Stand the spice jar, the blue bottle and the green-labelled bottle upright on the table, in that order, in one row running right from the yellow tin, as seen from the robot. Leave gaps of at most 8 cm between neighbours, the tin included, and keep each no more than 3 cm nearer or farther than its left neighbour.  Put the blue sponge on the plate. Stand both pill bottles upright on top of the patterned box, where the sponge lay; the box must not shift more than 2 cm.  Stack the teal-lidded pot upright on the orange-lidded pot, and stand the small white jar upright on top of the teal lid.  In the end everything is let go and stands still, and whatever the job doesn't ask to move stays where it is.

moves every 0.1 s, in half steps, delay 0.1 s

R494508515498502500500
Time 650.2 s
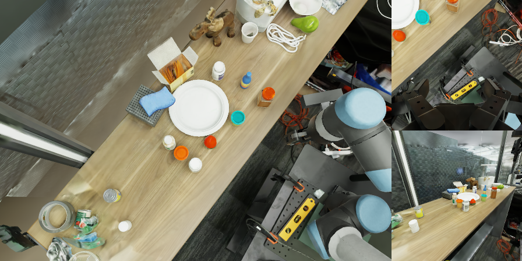C578 R576715290499600499598501520085

R477532555496510499500
R457568607492520499500
R444608651488528500500
R443642671484532499500
R450662672484534499500
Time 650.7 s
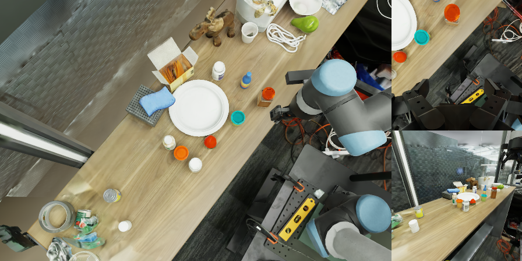C578 R568728310499600494600501507085

R464664650484532498500
R477646618488526498500
R491602571490518498500
R497550530496508499500
R501516506
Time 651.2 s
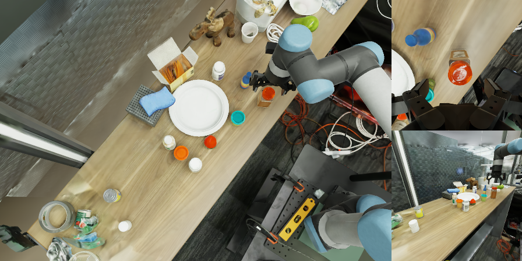C578 R561757338498599486599500487085

R500504498
R502504498
R502504498
R502504498
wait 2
R504514499
R508538499
R510546500
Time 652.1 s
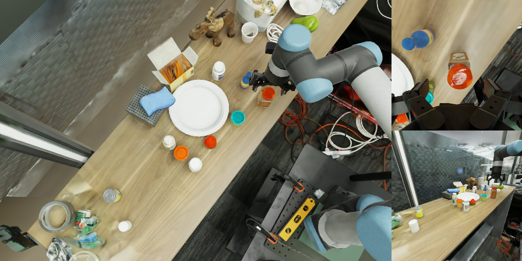C578 R562760339498599485599500487085

R506532501
R502510500
hold
hold
hold
R502500500500500500460
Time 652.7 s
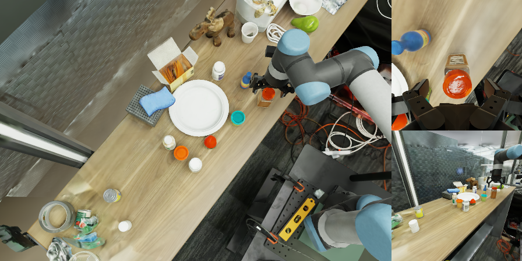C578 R563764339498599485599500487085

R502500500500500500460
R500500500500500500460
R500500500500500500460
R500500500500500500460
R500500502500500500460
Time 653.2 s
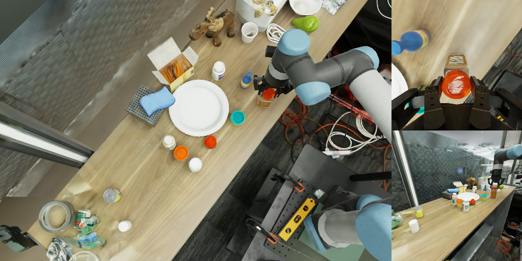C578 R563764339498599485599500487042

R500500500500500500460
R500500500500500500460
R500500500500500500460
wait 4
R500488500
R500476500
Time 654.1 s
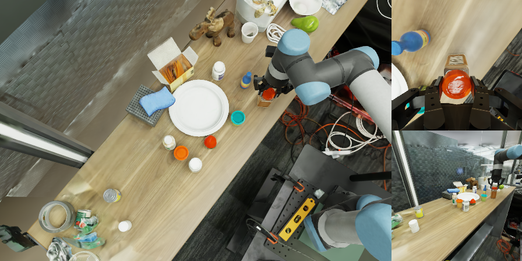C578 R563764339498599485599500487041

R500466500
R500464502
R500462502
R500472502
R500472500
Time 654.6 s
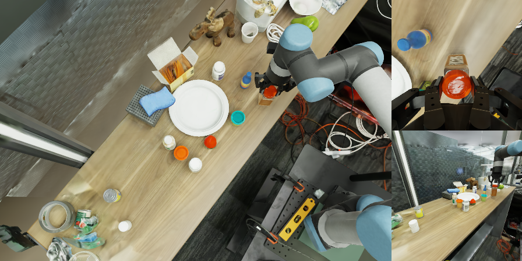C578 R563758339498599485599500487041

R500470500
R500460500
R500460502
R500460502
R500472502
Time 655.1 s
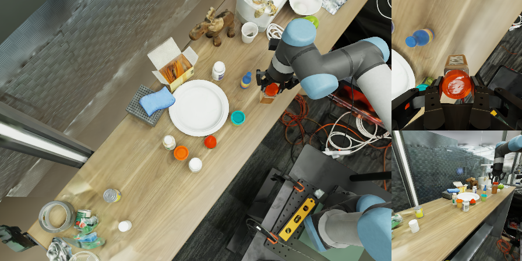C578 R563752339498599485599500487041

R500482500
R500492500
R500492500
R500494500
R500494500
R500496500
hold
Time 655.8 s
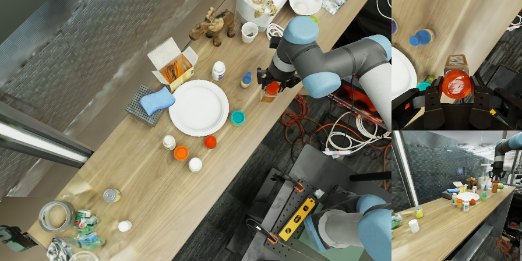C578 R563750339498599485599500487041

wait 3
R491496503
R468490507500504500490
R431482511500506498490
R393476511500510498490
R355472507502510498490
R324472497502512500490
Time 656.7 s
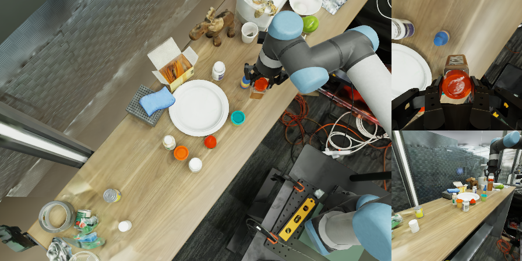C578 R549745341498599486598500483041

R297474478502514500490
R276478455500516500490
R262484428500518500490
R257492401500518500490
R261502371498518500490
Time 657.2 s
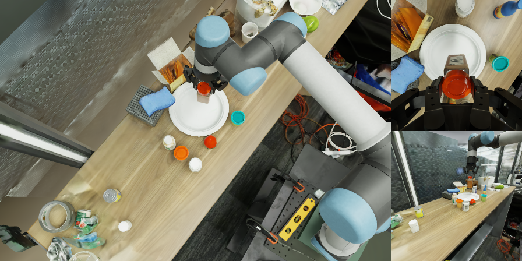C578 R502739332496599489596501471041

R271510346498516500490
R293518325496516499490
R318524317496514499490
R347528316496514499490
R376530326496512499490
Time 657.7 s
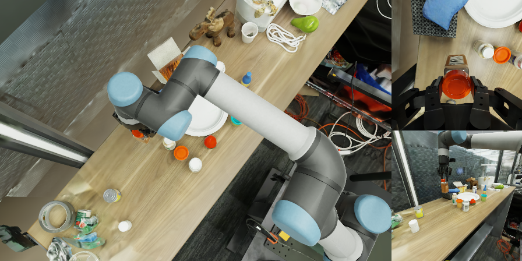C578 R454740296494599488591501459041

R405528347496510499490
R434526380496508499490
R462520423
R483514465
R495510491
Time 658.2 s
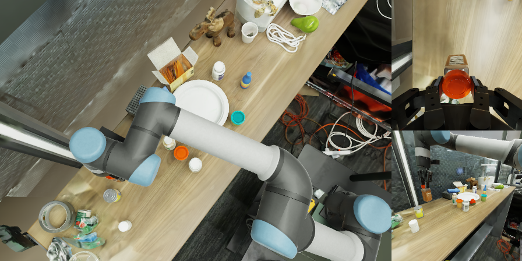C578 R437744268493599487588500453041

R498510498
R500510498
R500506498
R500506498
hold
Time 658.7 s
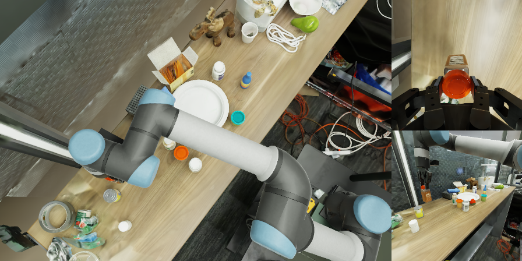C578 R436745268493599487588500453041

hold
R496524501
R494572501
R498614500
R504604499
R504552499
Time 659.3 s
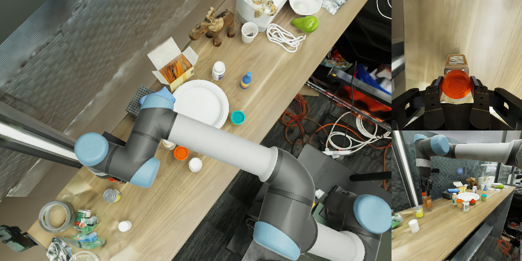C578 R436759268494599486588499453041

R502510498
R502494498
R502494500
R500492500
R500492500
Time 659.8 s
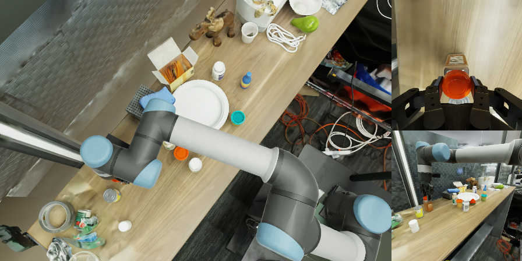C578 R436763268494599486588499453041

R500494500
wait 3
R500504500
R500510500
R500510500500500500528
R500504500500500500528
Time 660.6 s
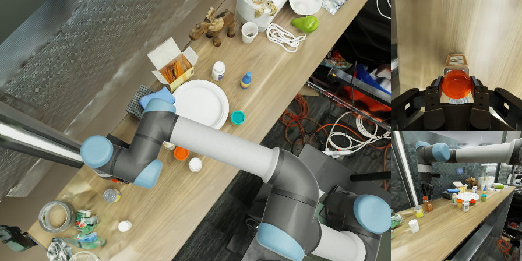C578 R436764268493599487588500453041

R500500500500500500528
R502500500500500500521
R502500500500500500509
hold
hold
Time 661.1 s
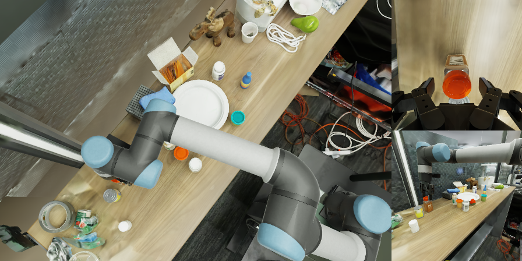C578 R436764268493599487588500453069

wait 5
R500490500
R500478500
R500468500
R498468500
R498476500
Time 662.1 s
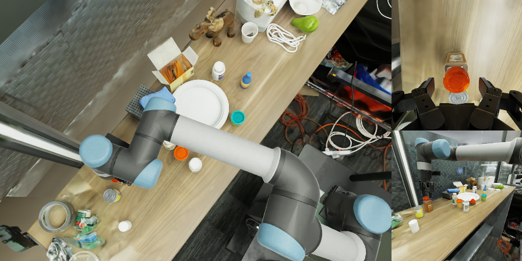C578 R437759268493599487588500453069

R498490500
hold
R500504500
R500504500
hold
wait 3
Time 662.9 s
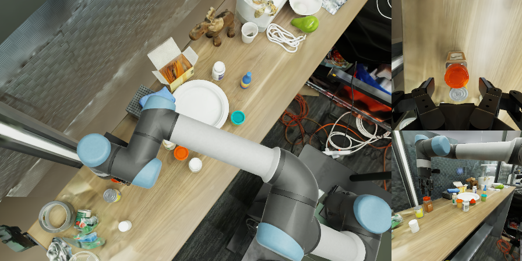C578 R436757268493599487588500453069

hold
R506500515500504500500
R525496559502514498500
R556488620503528496500
R594480677505542497500
R634476714505556495500
R674476732505566495500
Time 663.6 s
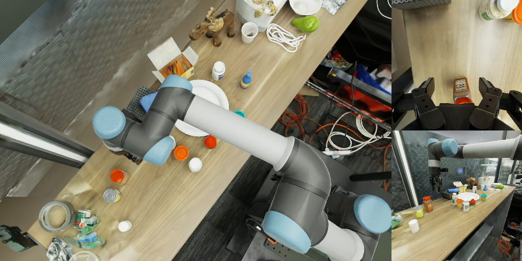C578 R448756290493599489578498437069

R710478736505572493500
R645486646505546497500
R661490633505548495500
R690494631505556495500
R670494614503550494500
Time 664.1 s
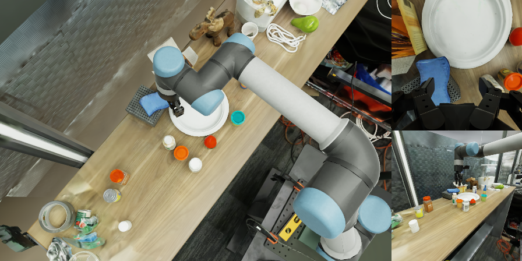C578 R486754331495600495543498410069

R670496590503546494500
R682502577503548494500
R735508586505562493500
R698510556505554495500
R653508532503542496500
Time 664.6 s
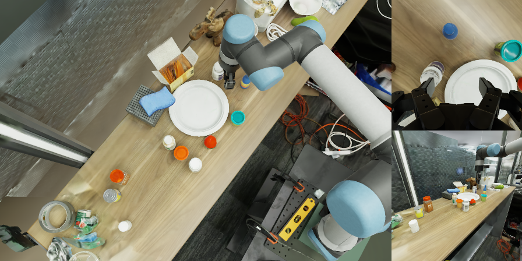C578 R530755353499600499502499400069

R595504517502526498500
R541500507502510498500
R512498500
R502496498
R502496498
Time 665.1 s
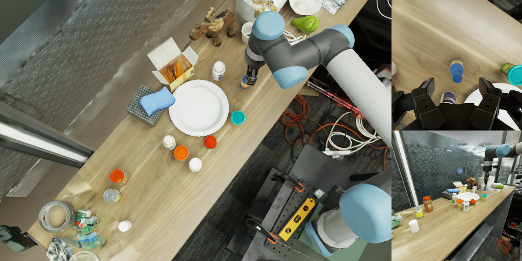C578 R546757356500600500487500401069

hold
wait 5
R500540502
R498612502
R500642500
R500596498
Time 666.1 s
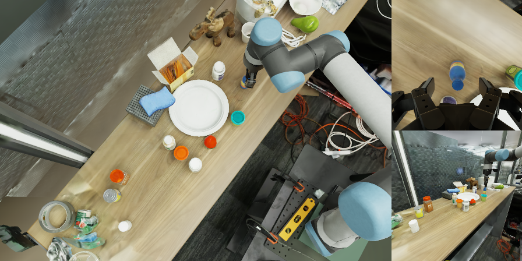C578 R546767356500600500487500401069

R500532498
R500504500
hold
hold
hold
hold
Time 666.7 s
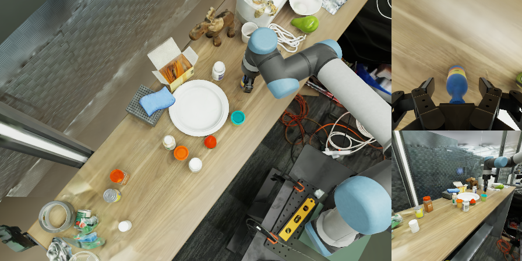C578 R546775356500600500487500401069

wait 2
R500500500500500500460
R500500500500500500460
R500500500500500500460
R500500500500500500460
R500500500500500500463
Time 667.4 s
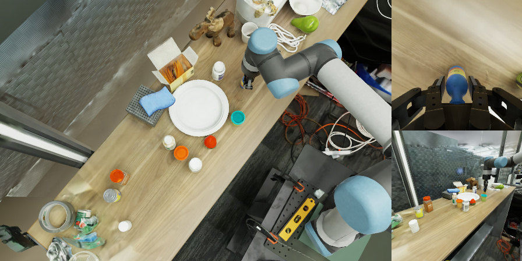C578 R546775356500600500487500401034

R498500500500500500470
R498500500500500500470
R500500500500500500470
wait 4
R500488500
R500476500
R500466500
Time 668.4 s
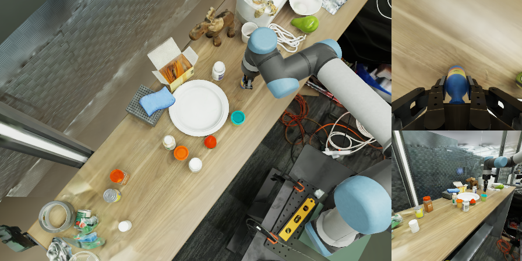C578 R546774356500600500487500401030

R500464500
R500474500
R500484502
R500492502
R500494502
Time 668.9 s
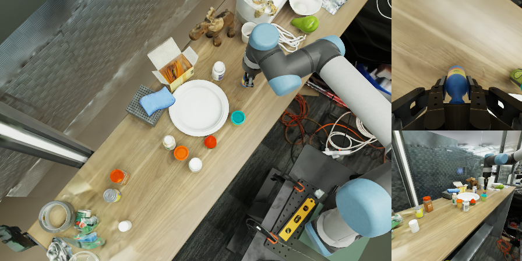C578 R546770356500600500487500401030

R500494500
R500494500
R500496500
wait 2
R484492499
R446478496500494500490
R391456485500486500490
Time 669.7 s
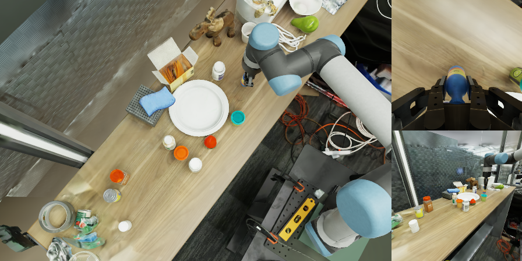C578 R545768356500600500487500401030

R341440469500478500490
R310430446500476500490
R298428421500474500490
R305432402498474500490
R328440394498476500490
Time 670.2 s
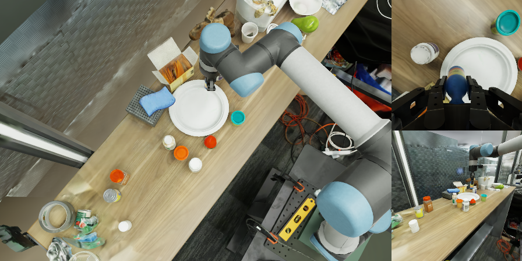C578 R507753345500600501504501400030

R365456404498482500490
R416474432500488500490
R461492467
R489504490
R498508498
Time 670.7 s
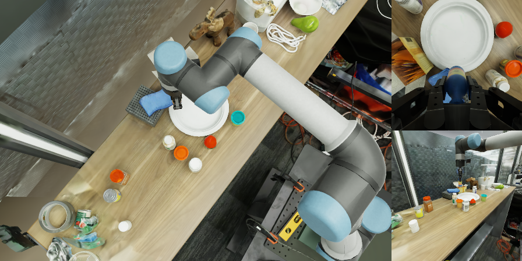C578 R485744329499600500515501401030

R498508500
R498506500
R498506500
R498504498
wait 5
R473514478500496500490
R406548416500486500490
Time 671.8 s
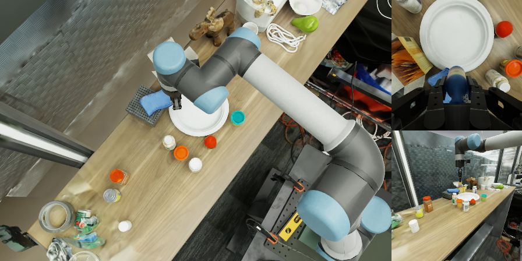C578 R484745329500600500515500401030

R330590331500474500490
R366570363500480500490
R364582333500478500490
R375586320500478500490
R393574341500480500490
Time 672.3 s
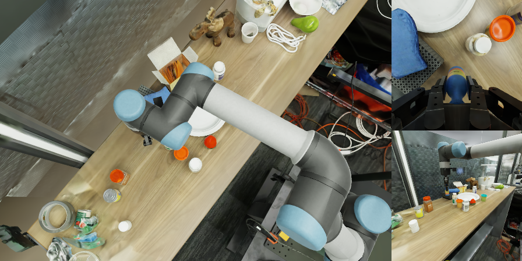C578 R456761298500600500530500405030

R442542404500488500490
R481512467
R486510475
hold
hold
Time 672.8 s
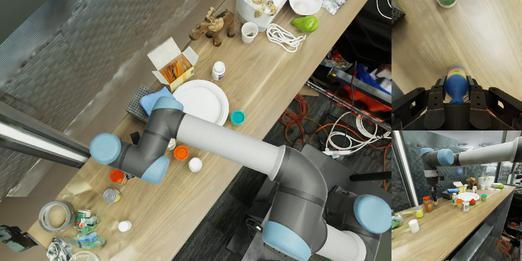C578 R445770280500600499538499407030

R500496502
R500496502
R500496502
R500496500
R500496500
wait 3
R500510500
R500522500
R500532500
R500524500
R500518500
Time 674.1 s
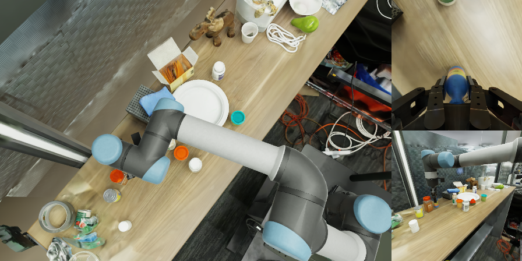C578 R445773280500600500538500407030

R502514500
R502514500500500498538
R502512500500500498538
R500508500500500498538
R500508498500500500529
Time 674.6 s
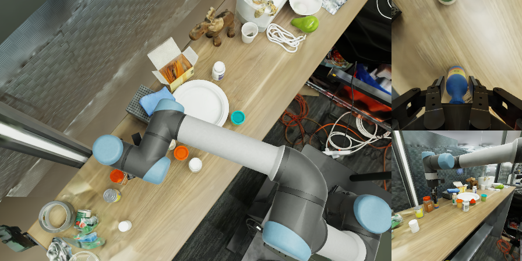C578 R445774280500600500538500407044

R500508498500500500517
R500508498500500500505
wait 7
R500490500
R500478500
R500468500
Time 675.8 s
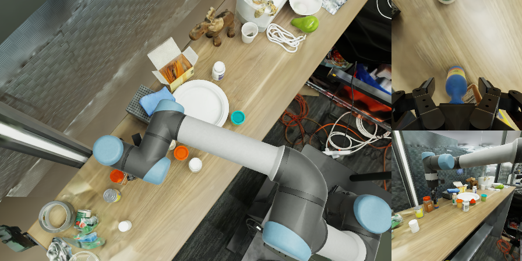C578 R445774280500600500538500407067

R500464500
R500462500
R500460500
R500468500
R500466500
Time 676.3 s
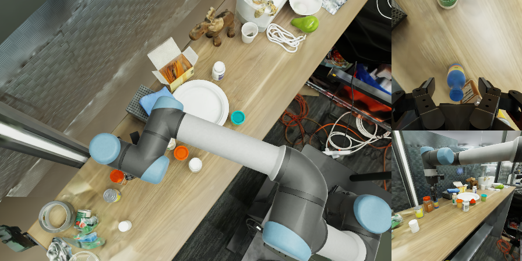C578 R445768280500600500538500407067

R500462500
R500456500
R500456500
R500456500
R500454500
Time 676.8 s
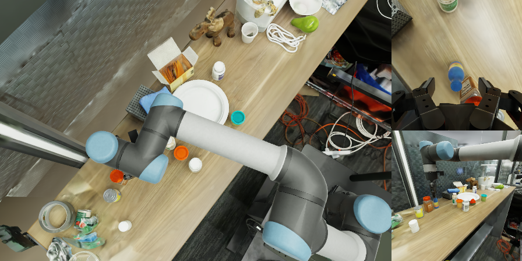C578 R445762280500600500538500407067

R500468500
R500482500
R500494500
R500494500
R500496500
R500496500
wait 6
R507496507500504500500
R528496525500516500500
R557498548500530500500
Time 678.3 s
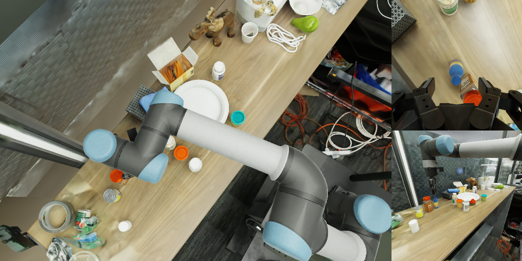C578 R446757281500600500536500407067

R587502564500544500500
R606504569500550500500
R617510565500554500500
R617514555500550500500
R601514540500542500500
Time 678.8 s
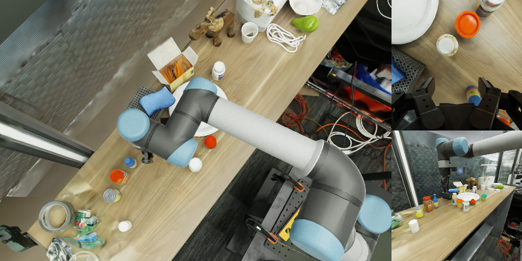C578 R466758294500600500502500400067

R569510523500528500500
R531506511500512500500
R509504506
R502502502
R502504502
